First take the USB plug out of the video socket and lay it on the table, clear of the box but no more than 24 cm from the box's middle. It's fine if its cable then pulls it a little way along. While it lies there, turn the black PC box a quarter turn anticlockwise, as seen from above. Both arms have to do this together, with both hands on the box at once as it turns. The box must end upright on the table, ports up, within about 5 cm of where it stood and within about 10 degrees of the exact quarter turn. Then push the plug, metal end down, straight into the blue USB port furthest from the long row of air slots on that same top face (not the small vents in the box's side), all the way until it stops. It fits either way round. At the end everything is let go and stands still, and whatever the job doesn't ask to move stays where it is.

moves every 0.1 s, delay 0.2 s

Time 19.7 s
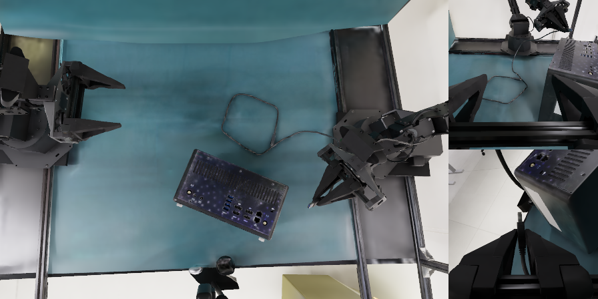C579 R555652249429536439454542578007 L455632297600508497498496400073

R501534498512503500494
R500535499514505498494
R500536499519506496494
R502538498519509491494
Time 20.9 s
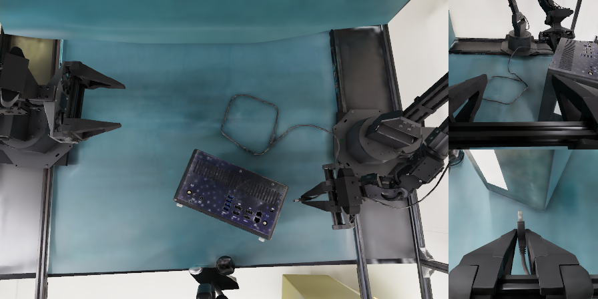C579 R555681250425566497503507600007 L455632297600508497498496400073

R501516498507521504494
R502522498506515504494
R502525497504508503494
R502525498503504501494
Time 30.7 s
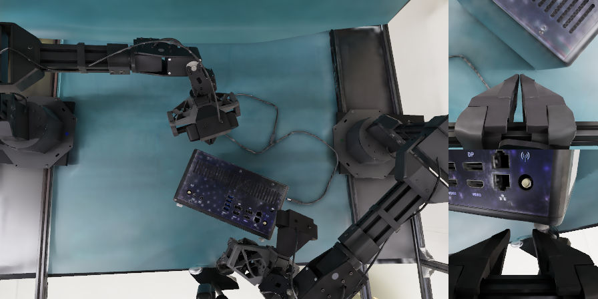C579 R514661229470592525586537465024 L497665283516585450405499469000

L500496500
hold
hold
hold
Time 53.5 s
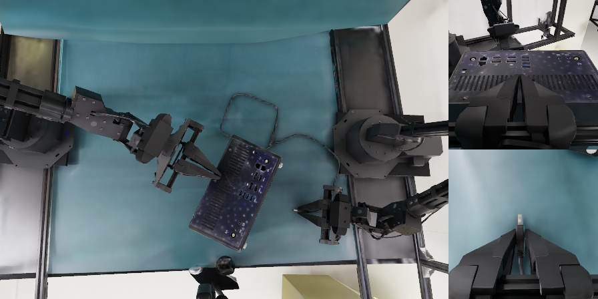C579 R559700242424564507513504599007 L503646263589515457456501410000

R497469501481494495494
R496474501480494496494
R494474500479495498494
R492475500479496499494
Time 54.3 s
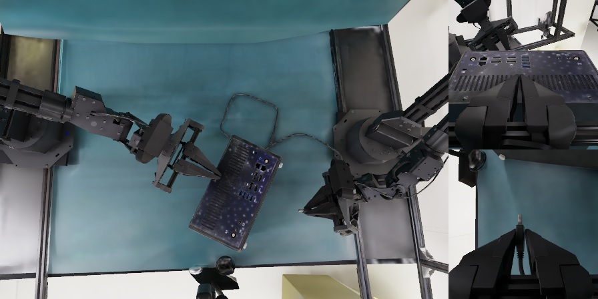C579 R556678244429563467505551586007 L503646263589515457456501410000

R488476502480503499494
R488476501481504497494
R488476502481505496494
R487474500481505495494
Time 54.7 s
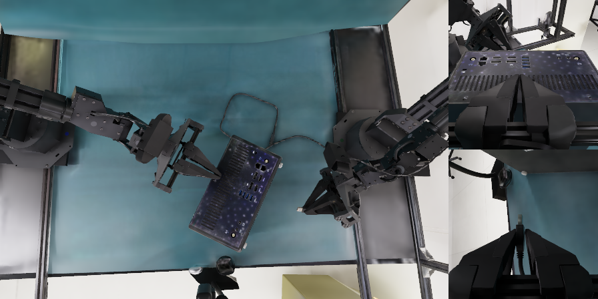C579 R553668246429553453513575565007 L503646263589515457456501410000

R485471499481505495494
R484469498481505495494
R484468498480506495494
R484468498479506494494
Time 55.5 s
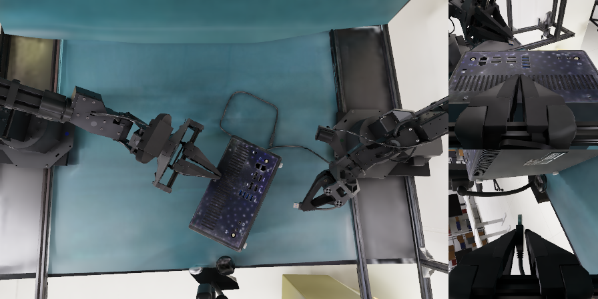C579 R546653248431543442539590519007 L503646263589515457456501410000

R483470499484504489494
R481473500486504487494
R480473500486505486494
R479474501488505486494
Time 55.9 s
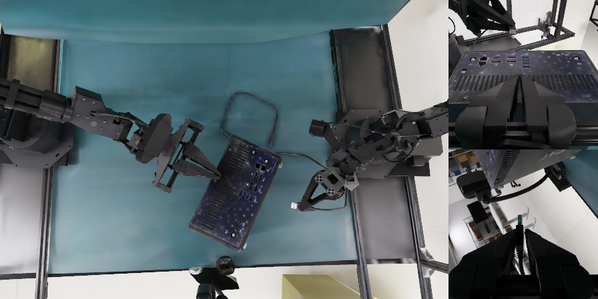C579 R542646248433542438553585500007 L503646263589515457456501410000

R479476501488505485494
R478478502489505485494
R477481503490505484494
R476483502490505484494
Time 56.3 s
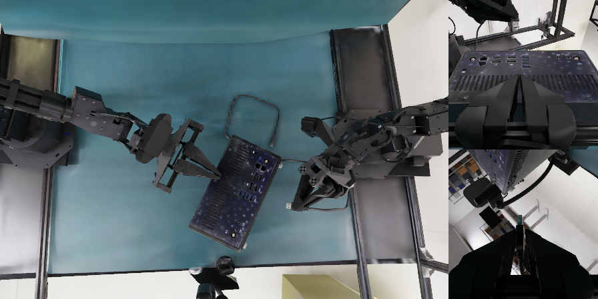C579 R537641249439546436570570484007 L503646263589515457456501410000

R476486502490505483494
R476489502491505483494
R476491503491505483494
R477492503492505483494
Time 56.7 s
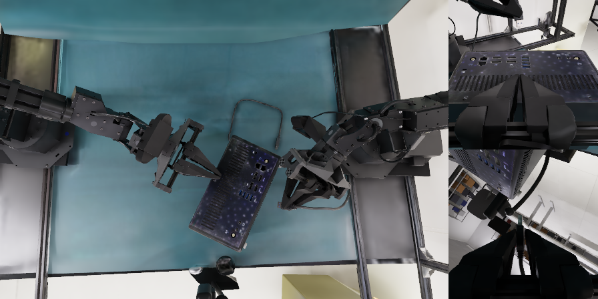C579 R530640250447554434584545470007 L503646263589515457456501410000

R477493502492505482494
R478493502492505482494
R478493502492505482494
R478495504492505483494
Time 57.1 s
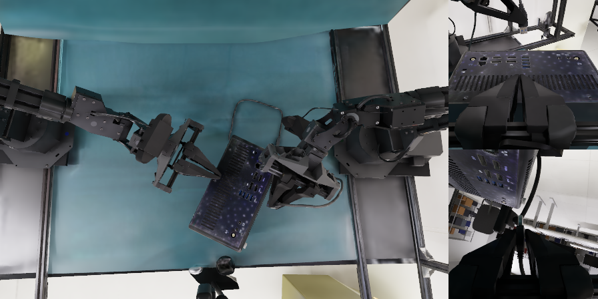C579 R524641251458561433590519461007 L503646263589515457456501410000

R480496504493504485494
R484495503495503490494
R488496503497502497494
R492497503
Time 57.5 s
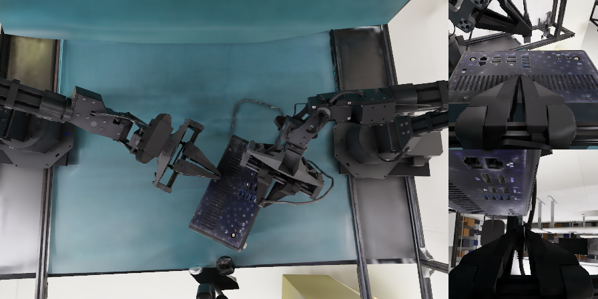C579 R520643252466564431590500456007 L503646263589515457456501410000

R492497505
R493500505
R494502504
R494503504
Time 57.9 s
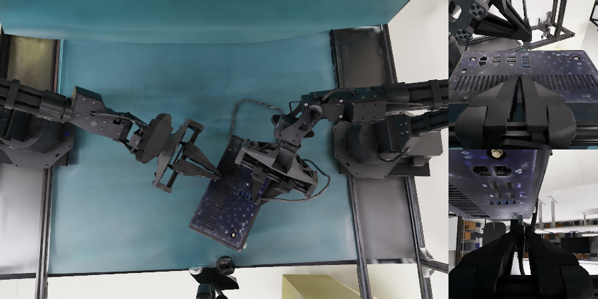C579 R519644253466564431590500456007 L503646263589515457456501410000

R495501503
R496498502
R496497501
R496496500
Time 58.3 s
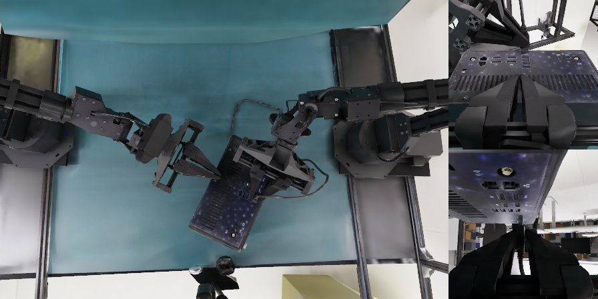C579 R518646254466564431590500456007 L503646263589515457456501410000

R496496500
R496496500
R496495501
R497496501
R498496500
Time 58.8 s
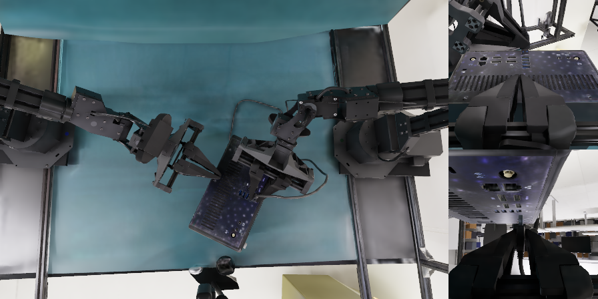C579 R518646254466563430589500455007 L503646263589515457456501410000

R498496500
R499497499
R499498499
hold
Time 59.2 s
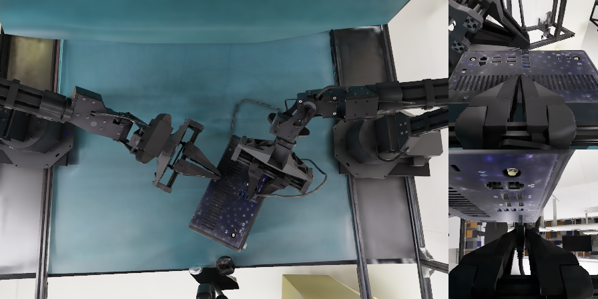C579 R517645254465563430589500455007 L503646263589515457456501410000

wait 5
R500503499
R500505499499500500494
R501507499
R502509500
R503510500
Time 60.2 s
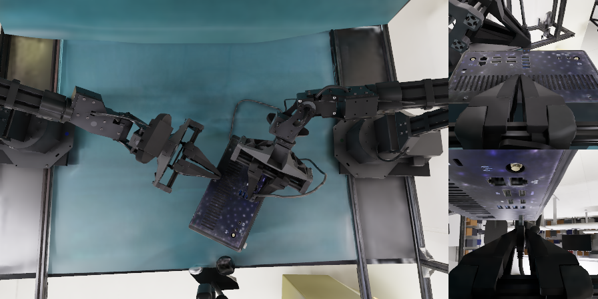C579 R517645254464561430589501455007 L503646263589515457456501410000

R503510500
R503509500
R503508500
R503507500
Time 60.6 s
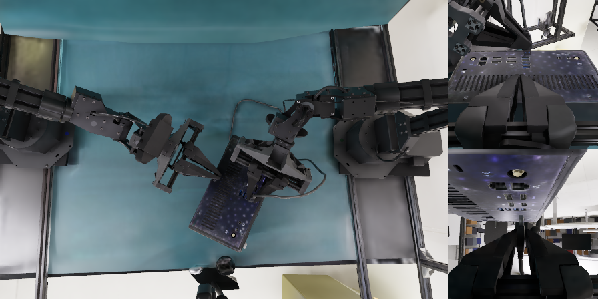C579 R516646254464561430589501455007 L503646263589515457456501410000

R504507500
R503507501
R503507501
R503505500
R501503500
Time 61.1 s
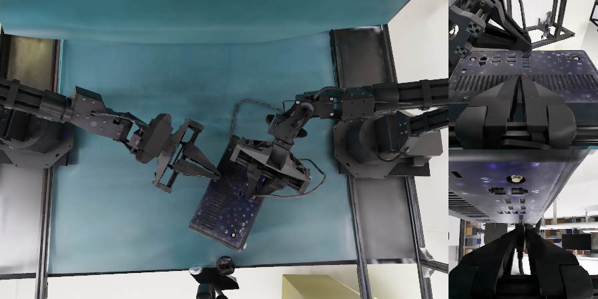C579 R517647254465562430590500455007 L503646263589515457456501410000

hold
hold
hold
hold
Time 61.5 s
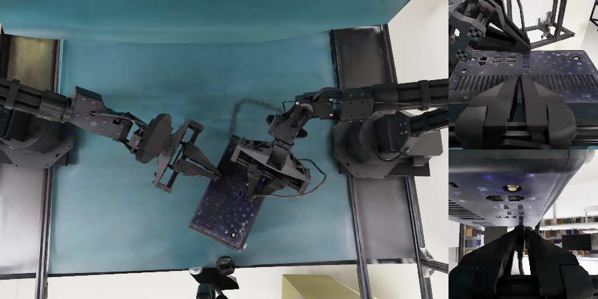C579 R517648254465562429589500455007 L503646263589515457456501410000

R501501502
R502501503
R503502505
R503502507
R504502507
R505502508
R504502509
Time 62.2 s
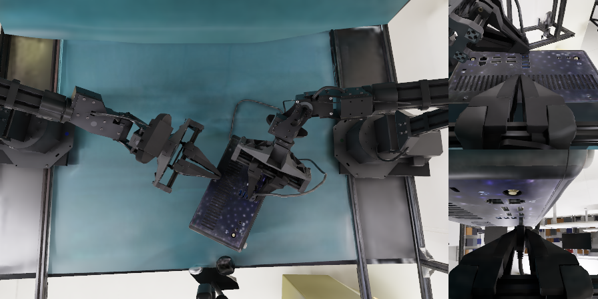C579 R518648254465561429590500455007 L503646263589515457456501410000

R503502510
R502503508503500499494
R500502506506501498494
R498502503507501498494
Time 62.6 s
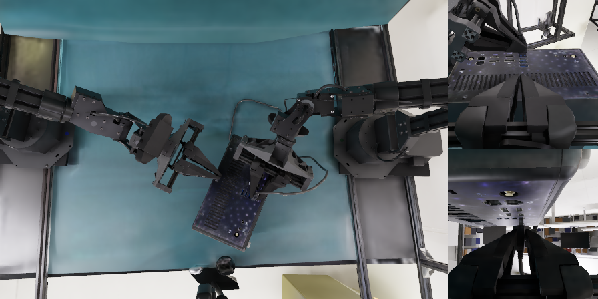C579 R519648255466561429590499456007 L503646263589515457456501410000

R496501500507500498494
R496500500505500499494
R496500500503500500494
R497500501
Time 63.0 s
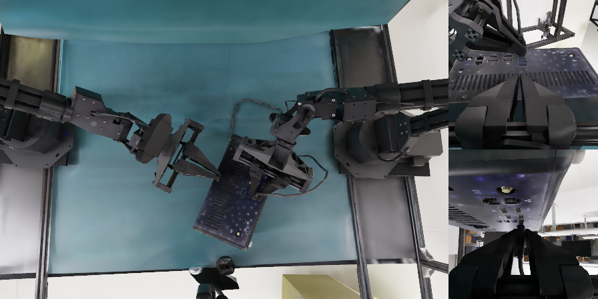C579 R519649255467566433590499456007 L503646263589515457456501410000

R497499501
R497499501
R497499501
R497499501
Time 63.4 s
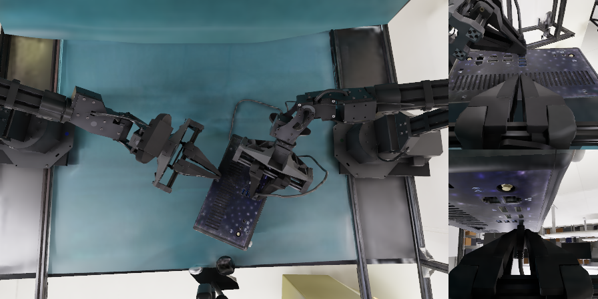C579 R519649255467567433590499456007 L503646263589515457456501410000

R497499501
R497499501
R497499501
R497499501
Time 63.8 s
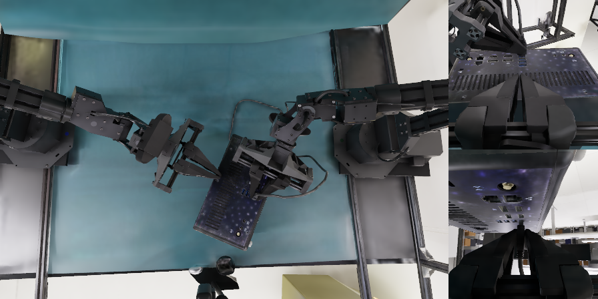C579 R519649255468567433590500456007 L503646263589515457456501410000

R501504502501500499494
R504508504
R505512504501500497494
R505516504502500496494
R506520504502500495494
R507523505503499494494
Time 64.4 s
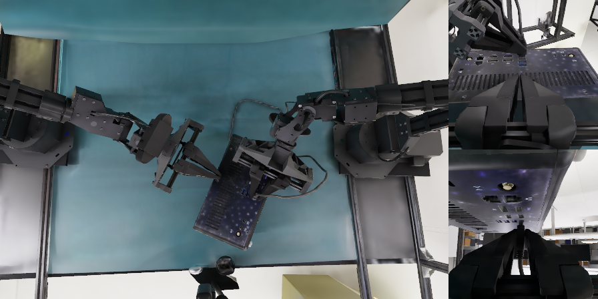C579 R519649255467567434590500456007 L503646263589515457456501410000

R507523505503499495494
R508524505503499494494
R509525505503499494494
R509527505503499494494
R510530505504499493494
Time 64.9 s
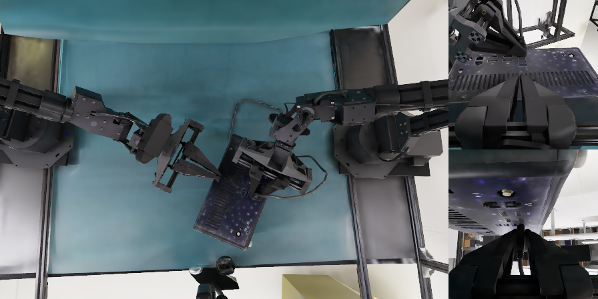C579 R519650255468567434590500456007 L503646263589515457456501410000

R511533506504499492494
R512535506504499491494
R512535506505499491494
R512534506505499492494
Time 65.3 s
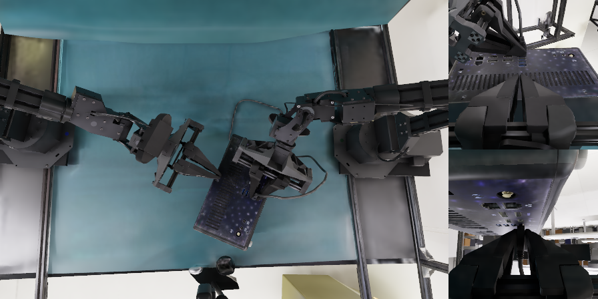C579 R519650255467567433590500456007 L503646263589515457456501410000

R512534506505498492494
R512534506505499492494
R512534506505498491494
R512535506505498491494
R512535507505499491494
R512534506505498491494
R512534506505498491494
R512535506505498491494
R512535506505498491494
R512535506505498491494
R512535506505498491494
R512534506505498491494
R508521504503499494527 L497498501
R503506502502500498527 L494495503
R499492498499501501519 L491494504
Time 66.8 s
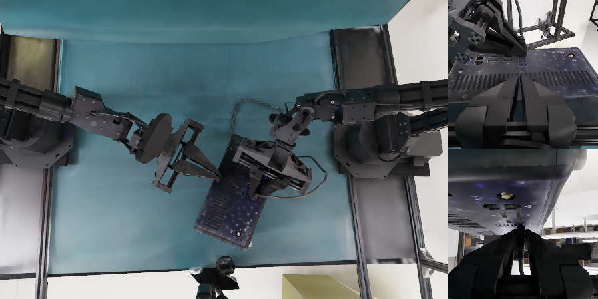C579 R519652255468568434589499455021 L503646263589516456456501410000

R501492497 L489490506
R502493496 L487489508
R506485504502498499500 L487489509
R508479510505498498500 L489491509
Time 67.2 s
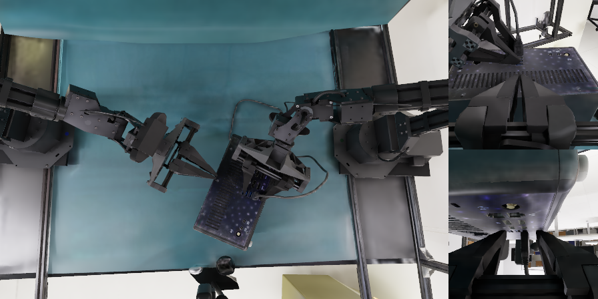C579 R519651256468569435589499454033 L499643263588516456455500411000

R509477514506499498500 L491493508
R506483511504500500500 L494495506
R505485509503500500500 L495496505
R504486508502500500500 L495497505
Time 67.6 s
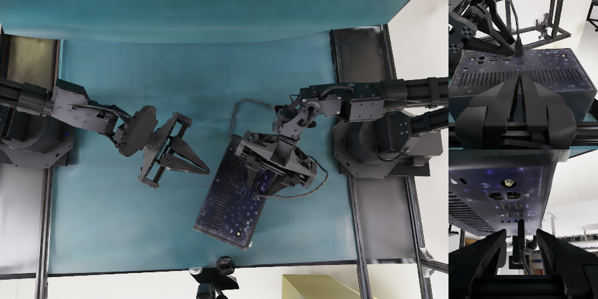C579 R521647259470573438589499455033 L497641265588515456455501411000

R504485508502500500500 L495496505
R504487508502500500500 L496497506
R504488506502500500500 L496497505
R504488506502499500500 L496497505
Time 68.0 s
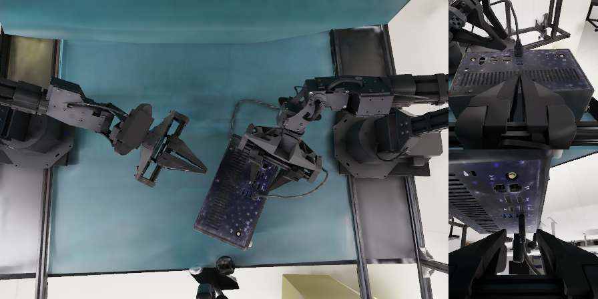C579 R522644262471575441590499455033 L496640265588515456455501411000

R504488506 L496497505
R503488506502500500500 L497498505
R502490504 L497499504
R502493501 L498499503
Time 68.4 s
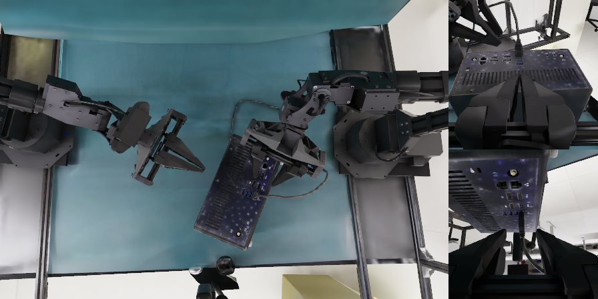C579 R523642264473577443590499456033 L495639266588515456455501411000

R501495500 L498500503
R501494500 L499501503
R501495499 L499500503
R501495499 L499500503
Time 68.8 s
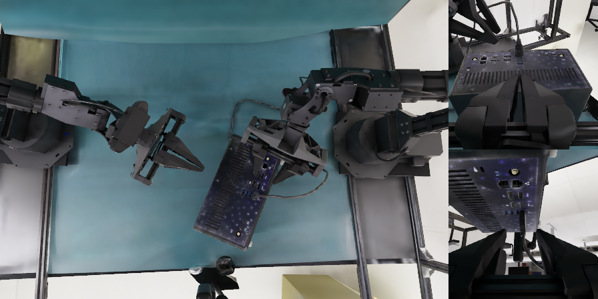C579 R523641264473578443590499456033 L494639266588515456455501411000

R501496500 L500500502
R501497499
hold
hold
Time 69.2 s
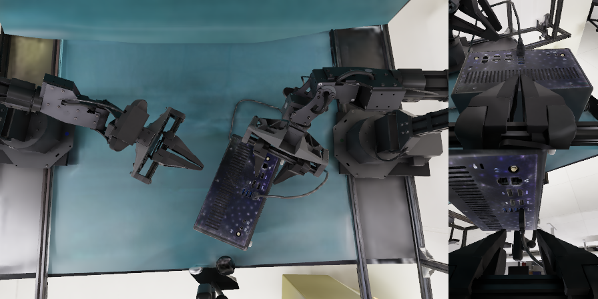C579 R523640264472578443590500456033 L494639267589515456456501410000

hold
hold
hold
hold
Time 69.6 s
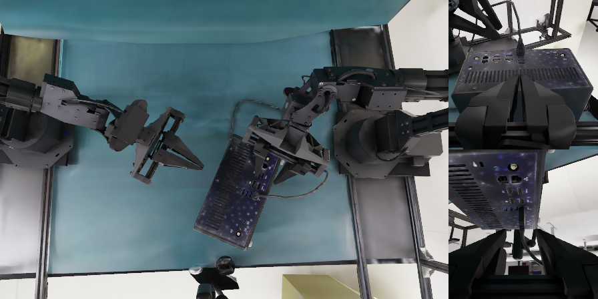C579 R523640264472577443590500456033 L494639267589515456456501410000

hold
hold
hold
hold
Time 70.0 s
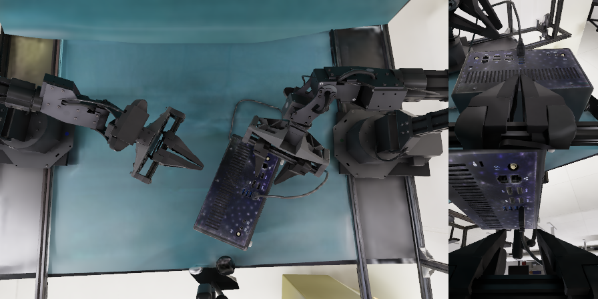C579 R523640264472577443590500456033 L494639267589515456456501410000

hold
hold
hold
hold
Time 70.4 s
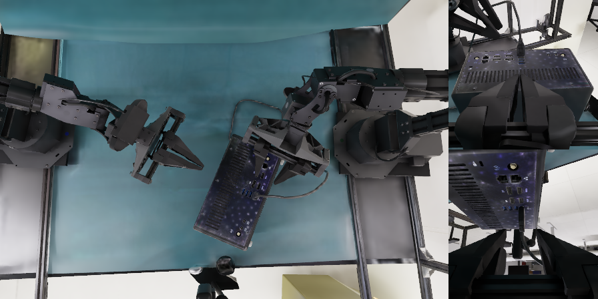C579 R523640264472577443590500456033 L494639267589515456456501410000

done
